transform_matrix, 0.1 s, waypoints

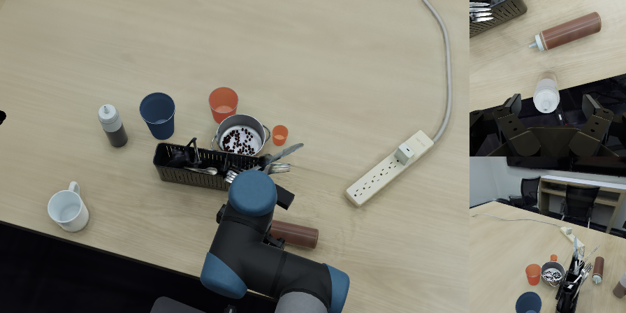R 278 158 201, 1 0 -100, -13 -99 0, 78. Camera -26 52 1360, 36 17 -92, 42 -91 0
matrix: 0.992 -0.127 0.006 0.278 -0.127 -0.992 -0.002 0.158 0.006 0.002 -1.000 0.201; gripper: 0.078

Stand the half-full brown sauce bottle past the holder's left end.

matrix: 0.989 -0.150 0.006 0.269 -0.150 -0.989 -0.002 0.162 0.006 0.002 -1.000 0.197
